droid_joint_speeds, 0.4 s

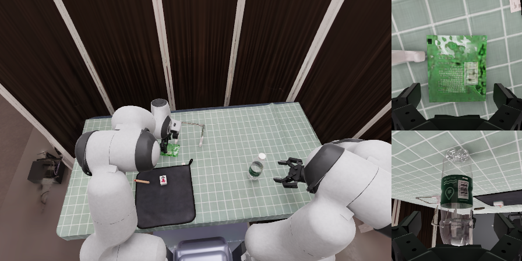R joints -13 3 -35 -152 59 107 -20, 338 -355 146, 38 78 -50, -90 44 1, 85. L joints -4 27 -2 -121 2 143 47, 556 181 46, -8 1 -100, -98 17 8, 85. Camera -85 20 1101, 57 0 -82, -2 -100 -2

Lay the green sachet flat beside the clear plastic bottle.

[0.00, 0.00, 0.00, 0.00, 0.00, 0.00, 0.00, 0.01, 0.00, 0.06, 0.00, 0.02, 0.00, 0.03, -0.01, 0.00]
